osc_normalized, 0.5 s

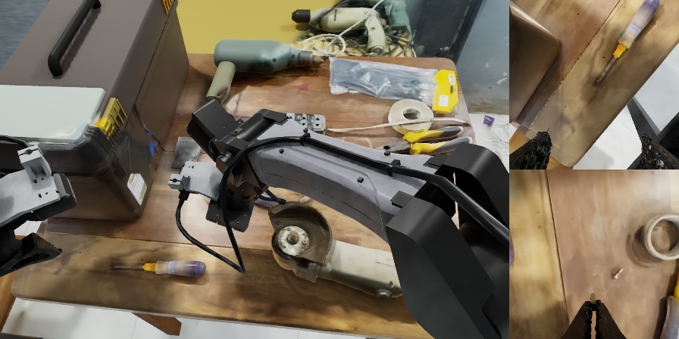R 278 69 67, 2 32 -95, 99 -14 -3, 6. L 165 274 213, 24 -20 -95, -82 -57 -8, 59. Camera 12 -47 636, 54 11 -84, 11 -99 -6

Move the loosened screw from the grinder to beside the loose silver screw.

[0.001, 0.017, -0.161, 0.071, -0.021, -0.018, 1.00, 0.000, 0.000, 0.000, 0.000, 0.000, 0.000, -0.27]
